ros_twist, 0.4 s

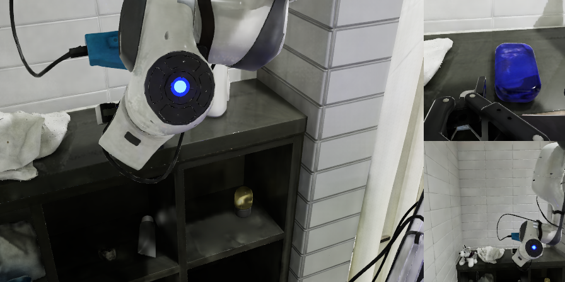R 530 -125 79, 64 -59 -50, -67 -74 1, 87. Camera 71 422 441, 44 -74 -51, -86 -51 0

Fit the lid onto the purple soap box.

finished: true
